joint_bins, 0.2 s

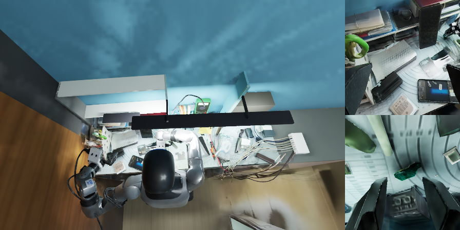R joints -94 -18 101 17 -23 0 57, 310 13 29, 34 -3 -94, 8 100 0, 39. L joints 38 65 105 -36 -67 85 -51, 161 274 258, 76 -30 -58, -36 -93 1, 82. Camera -25 -38 1046, 42 -2 -91, -6 -100 -1

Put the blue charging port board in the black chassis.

128 128 128 128 128 128 128 124 128 128 128 128 128 128 128 255
